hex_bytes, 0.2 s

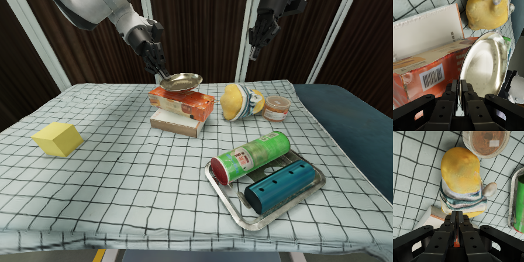R 186 132 551, -26 93 -26, 30 -17 -94, 1. L -112 189 532, 57 67 -48, 51 -74 -43, 4. Camera 340, -1 64 77, 100 2 0

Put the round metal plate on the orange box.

800800800800800800FFF800800800800800800FFF
